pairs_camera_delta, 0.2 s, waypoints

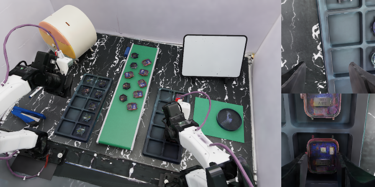R 143 179 923, 11 10 99, 97 19 -13, 35. L -332 -7 929, 16 7 98, 94 28 -18, 53. Camera 888, 0 -55 -83

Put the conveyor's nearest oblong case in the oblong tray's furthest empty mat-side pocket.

R: position x=+0 y=+0 z=+0 rotation rx=+0.1 ry=+0.0 rz=+0.0 grip=-13 | L: position x=+0 y=+0 z=+0 rotation rx=+0.1 ry=+0.0 rz=+0.0 grip=+1
